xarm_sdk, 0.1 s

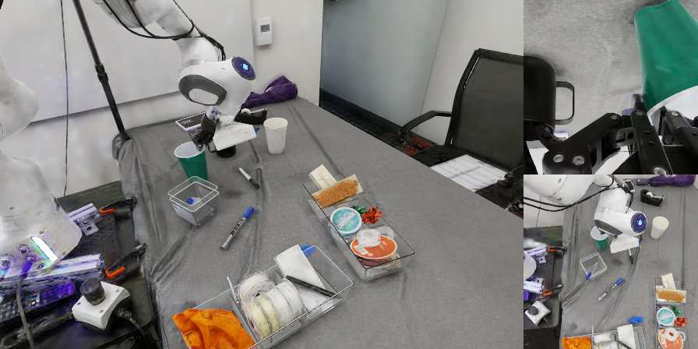R 448 151 129, -27 54 -80, -95 -28 14, 9. Camera 254 -734 610, 34 75 -57, 89 -45 -6
arm.set_servo_cartesian([448.2, 151.0, 129.4, 170.4, 36.1, -79.3])
arm.set_gripper_position(87)

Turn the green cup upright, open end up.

arm.set_servo_cartesian([441.8, 161.3, 135.7, 168.3, 39.4, -79.5])
arm.set_gripper_position(1)
